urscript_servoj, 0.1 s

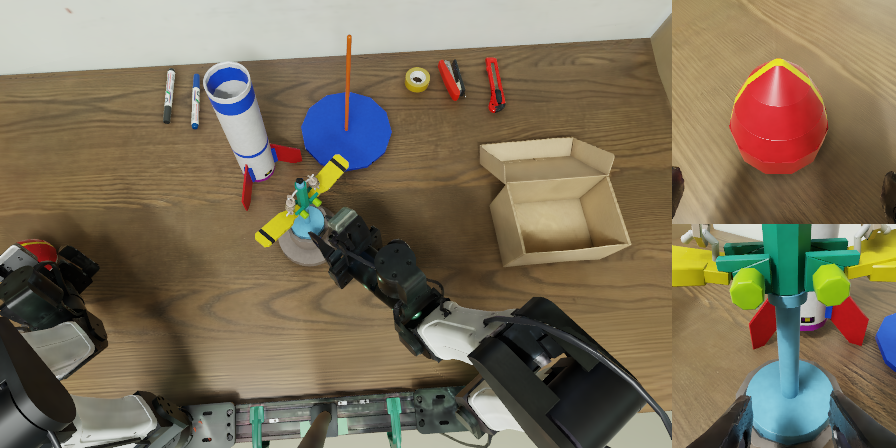R joints 36 90 17 58 -7 -3, 302 -16 127, 71 66 -26, 68 -74 -1, 36. L joints 37 94 19 45 -7 -5, 278 493 62, 60 62 -50, 72 -69 0, 91. Camera 54 -25 835, 34 -2 -94, -7 -100 0
servoj([0.6220, 1.5628, 0.2929, 1.0179, -0.1264, -0.0501]) # right
rq_move(162) # right
servoj([0.6391, 1.6331, 0.3343, 0.7792, -0.1229, -0.0946]) # left
rq_move(16) # left

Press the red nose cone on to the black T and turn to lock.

rq_move(163) # right
servoj([0.6423, 1.6381, 0.3361, 0.7833, -0.1270, -0.0955]) # left
rq_move(13) # left
